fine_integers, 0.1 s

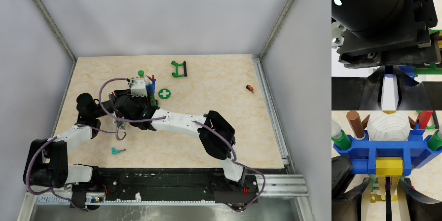R 337 95 182, 93 2 -36, 2 -100 -1, 39. L 334 133 234, 35 -94 0, 2 1 -100, 13. Camera -158 -46 946, 49 4 -87, 1 -100 -4
33740,9504,18191,-25768,-166,-17672,3949,33367,13272,23388,-3426,20222,-20185,1318

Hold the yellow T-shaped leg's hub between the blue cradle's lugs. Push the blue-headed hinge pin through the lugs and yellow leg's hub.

33673,9275,18477,-25800,-147,-17716,3978,33752,13542,23393,-3702,20132,-20081,42
